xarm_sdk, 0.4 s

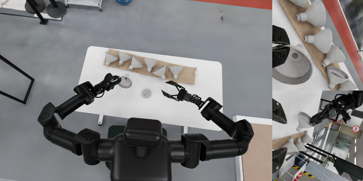R 425 -166 214, 49 85 -20, 84 -40 36, 56. L 518 157 116, 60 -53 -60, -72 -68 -12, 5. Camera 13 33 1354, 31 -1 -95, 2 -100 1
right.set_servo_cartesian([424.6, -165.8, 213.7, 118.9, -65.7, 123.1])
right.set_gripper_position(499)
left.set_servo_cartesian([517.6, 156.8, 116.5, -168.8, -52.1, -55.5])
left.set_gripper_position(46)

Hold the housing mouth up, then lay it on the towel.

right.set_servo_cartesian([373.7, -133.6, 217.5, 101.6, -60.3, 150.1])
right.set_gripper_position(584)
left.set_servo_cartesian([470.2, 86.4, 181.3, -198.5, -47.5, -42.3])
left.set_gripper_position(0)
